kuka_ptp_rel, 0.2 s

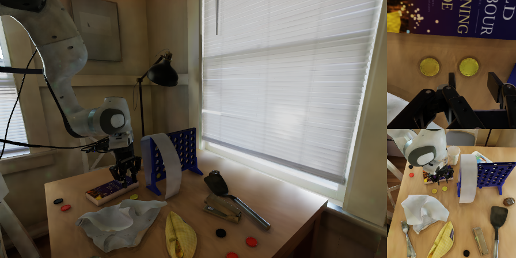R joints 22 27 -2 -129 -12 156 110, 507 178 69, 3 -8 -100, 98 21 2, 46. Camera 181 -517 461, 69 69 -23, 70 -71 -1

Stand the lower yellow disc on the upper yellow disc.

PTP_REL {A1 0.03, A2 0.20, A3 -0.12, A4 0.00, A5 0.10, A6 0.22, A7 -0.01}
GRIP(45.2)
